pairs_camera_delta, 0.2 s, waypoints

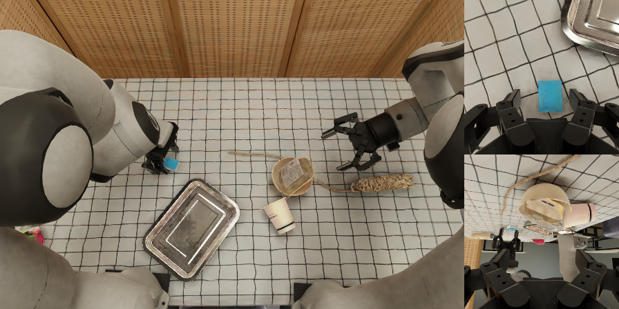R 257 -5 775, -85 42 30, 32 88 -34, 85. L -186 17 898, 28 46 84, -33 87 -37, 64. Camera 866, 1 -38 -93

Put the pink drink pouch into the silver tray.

R: position x=+0 y=+0 z=+1 rotation rx=+0.1 ry=+0.2 rz=-0.2 grip=+1 | L: position x=-2 y=-1 z=-5 rotation rx=+0.3 ry=+0.0 rz=-0.2 grip=+1
